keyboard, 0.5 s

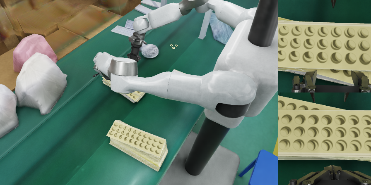R -50 945 989, -19 92 -34, -87 0 49, 0. L -119 945 867, 20 92 34, 87 0 -49, 63. Camera 1031, 0 76 65, 100 0 0

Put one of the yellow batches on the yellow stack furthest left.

R> a9 L> a9 x1
